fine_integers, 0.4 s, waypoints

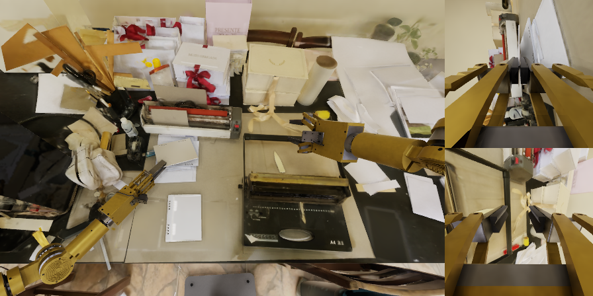R 631 -222 206, 64 13 -76, 77 -7 64, 43. L 586 219 55, 81 -55 -20, -17 11 -98, 3. Camera 306 34 703, 47 -5 -88, -4 -100 4
63071,-22206,20643,18805,18474,8260,4283,58643,21946,5492,-9714,18173,-14891,254

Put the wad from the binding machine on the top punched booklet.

63068,-22202,20638,18801,18480,8259,4452,59320,21319,5275,-9688,18181,-14903,1556
